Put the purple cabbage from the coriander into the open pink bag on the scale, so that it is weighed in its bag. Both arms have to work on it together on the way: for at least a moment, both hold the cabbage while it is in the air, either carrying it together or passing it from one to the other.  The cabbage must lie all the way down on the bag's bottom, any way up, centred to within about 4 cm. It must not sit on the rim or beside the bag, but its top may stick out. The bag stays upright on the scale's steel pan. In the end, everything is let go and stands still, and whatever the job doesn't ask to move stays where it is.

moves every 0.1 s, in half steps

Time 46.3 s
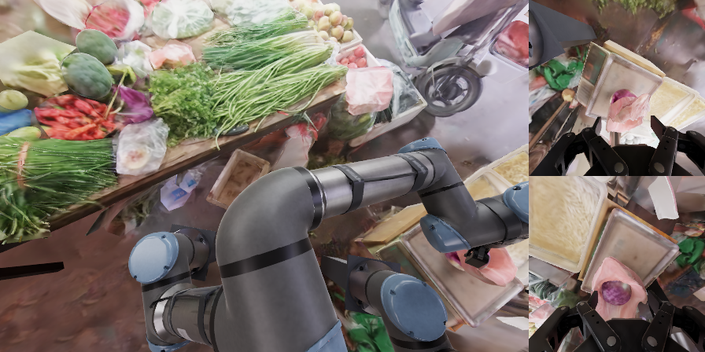C573 R672676229467593519450500413088 L635666251536591479550500586087

done
